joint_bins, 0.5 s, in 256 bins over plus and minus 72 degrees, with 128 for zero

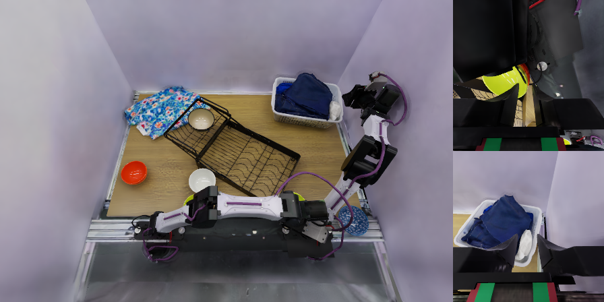R joints -32 117 96 3 -37 -7, 545 -528 217, 96 11 -25, 10 -99 -7, 45. L joints -89 134 125 -59 -2 32, 33 -214 86, 4 -37 -93, -85 47 -22, 31. Camera -162 36 949, 49 -1 -87, 0 -100 1

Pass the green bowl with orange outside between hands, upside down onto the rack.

127 127 126 130 127 129 137 128 127 127 128 128 128 0
